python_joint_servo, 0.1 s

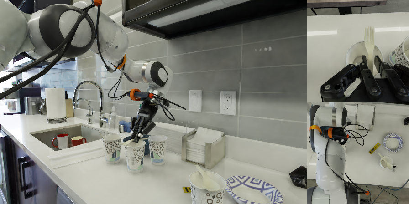R joints 6 36 1 -74 5 77 10, 558 91 127, -57 3 -82, 5 100 1, 24. Camera 106 -423 345, 74 67 -10, 67 -74 -1
arm.servo_j([0.100, 0.636, 0.017, -1.291, 0.088, 1.336, 0.171])
arm.gripper.move(0.024)

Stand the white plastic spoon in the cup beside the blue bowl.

arm.servo_j([0.101, 0.607, 0.020, -1.335, 0.087, 1.352, 0.170])
